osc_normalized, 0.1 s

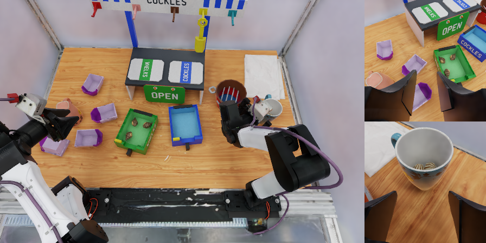R 309 -355 68, 53 -81 -26, -83 -55 1, 84. L 214 294 259, 84 -51 -21, -52 -85 0, 35. Camera -112 -39 855, 46 -1 -89, 0 -100 2

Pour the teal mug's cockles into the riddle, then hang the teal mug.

[0.017, -0.055, -0.020, 0.003, 0.008, 0.011, -1.00, 0.000, 0.000, 0.000, 0.000, 0.000, 0.000, 0.15]
